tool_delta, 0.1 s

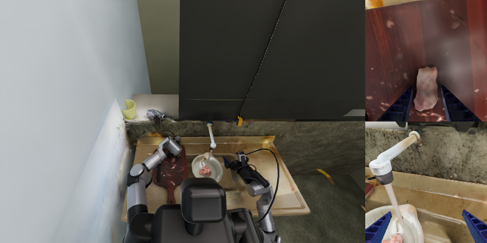R 366 909 526, -29 29 91, 95 -1 31, 103. L -45 1075 590, 0 97 26, 100 0 -2, 44. Camera 1216, 2 73 68, 100 -3 0

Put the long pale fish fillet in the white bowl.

L499499504500500500479
